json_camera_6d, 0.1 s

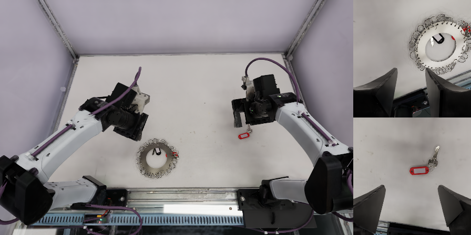R 274 17 832, -10 9 99, 98 -14 11, 87. L -158 62 792, 24 20 95, 89 34 -29, 46. Camera 848, -1 -49 -87
{"right": {"position": [0.274, 0.017, 0.832], "rotation": [-0.153, -0.985, 0.074, 0.984, -0.144, 0.108], "gripper": 0.087}, "left": {"position": [-0.158, 0.062, 0.792], "rotation": [0.384, -0.919, 0.092, 0.892, 0.344, -0.293], "gripper": 0.046}}

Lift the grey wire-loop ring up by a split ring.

{"right": {"position": [0.257, 0.008, 0.819], "rotation": [-0.197, -0.970, -0.141, 0.970, -0.213, 0.116], "gripper": 0.088}, "left": {"position": [-0.152, 0.076, 0.812], "rotation": [0.496, -0.842, 0.212, 0.846, 0.414, -0.335], "gripper": 0.044}}
